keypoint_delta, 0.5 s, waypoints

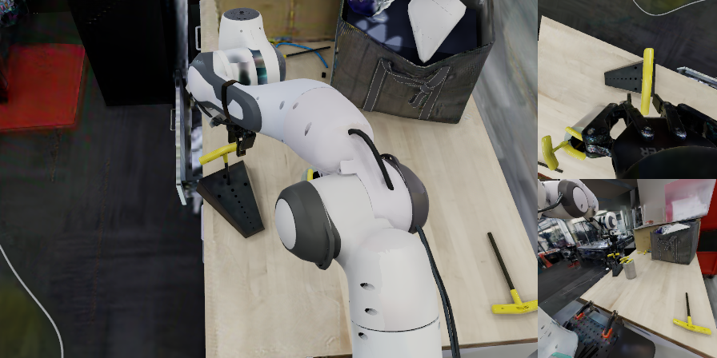R -84 1005 769, -8 98 -17, -44 12 89, 46. Camera 1197, -1 83 56, 100 1 0

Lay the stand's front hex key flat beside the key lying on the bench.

R495514502498504511503500504
